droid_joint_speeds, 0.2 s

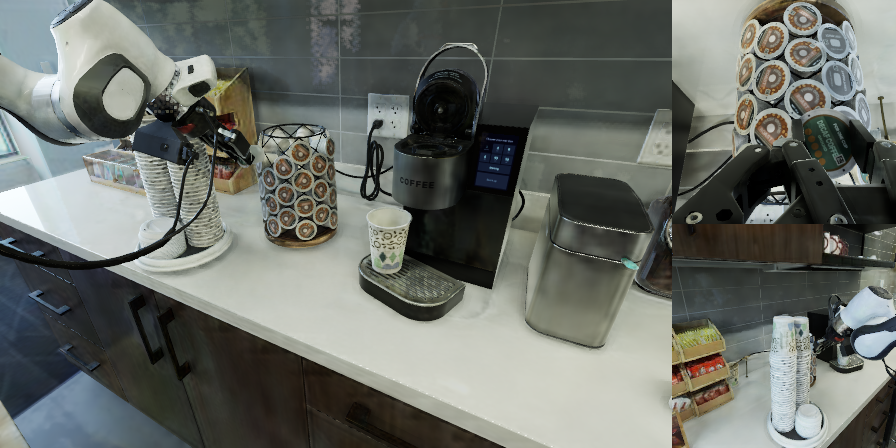R joints 1 -9 1 -138 -11 172 13, 626 30 247, 68 -1 -74, 2 100 1, 38. Camera 167 -546 460, 71 52 -47, 58 -81 -2

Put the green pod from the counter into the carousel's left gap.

[0.00, 0.17, 0.00, 0.16, 0.00, 0.00, 0.00, 1.00]
